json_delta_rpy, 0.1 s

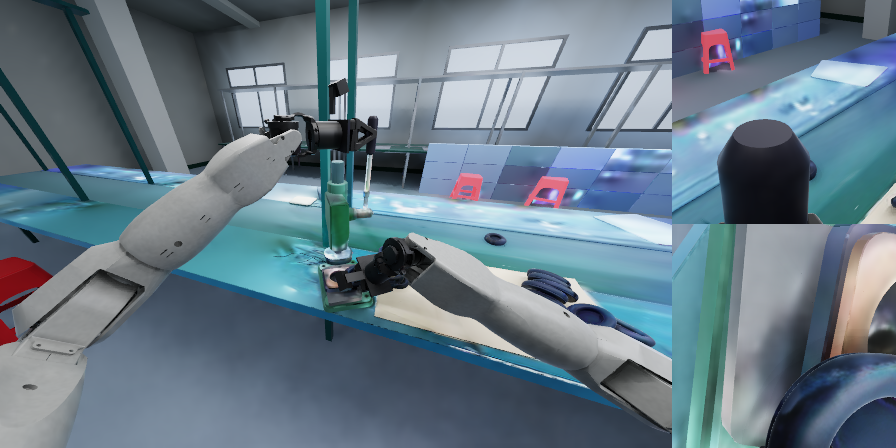R 539 -5 90, 38 35 -86, 82 30 49, 17. L 664 -22 476, 43 -90 -1, -90 -43 0, 26. Base. Camera 147 59 506, 88 1 -48, 0 -100 0

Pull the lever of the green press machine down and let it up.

{"right": {"position": {"x": 5.2, "y": 11.6, "z": -1.5}, "rotation": {"roll": 0.2, "pitch": -0.3, "yaw": 0.0}, "grip": 0.02}, "left": {"grip": 0.23}}
